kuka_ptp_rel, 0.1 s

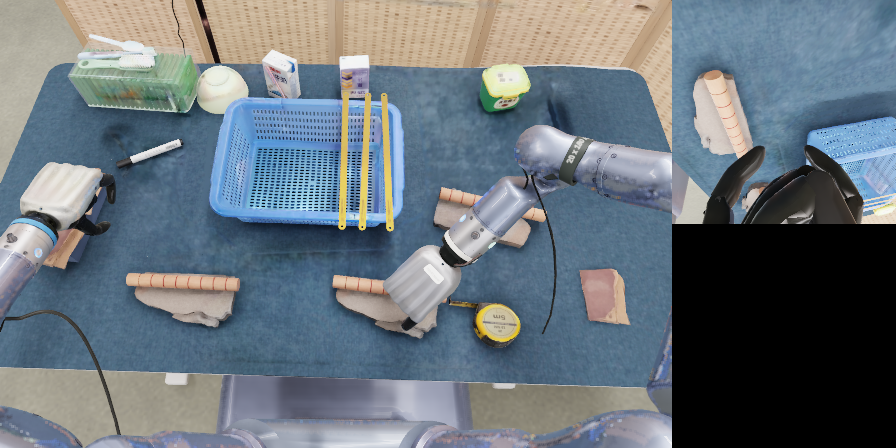R joints 69 -71 17 -74 -16 -63 -140, 263 -139 73, -9 -44 -89, -65 71 -28, 75, tips -36 85 125, -50 145 136, -46 76 90, -56 72 72, -63 75 50. L joints -27 -50 -5 -111 61 59 20, 386 385 160, 12 -43 -89, 98 -10 18, 32, tips 22 94 113, 47 121 135, 39 78 83, 46 78 64, 56 80 46. Camera 18 2 826, 46 1 -89, 0 -100 -2

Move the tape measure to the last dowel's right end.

R: PTP_REL {A1 -5.86, A2 2.57, A3 0.74, A4 -1.89, A5 2.32, A6 1.15, A7 -1.61}
R: GRIP(95.7)
R: SET_thumb({thumb_x -0.4, thumb_y -1.3, thumb_z 0.9})
R: SET_index({index_x 0.2, index_y 1.9, index_z -0.3})
L: GRIP(35.7)
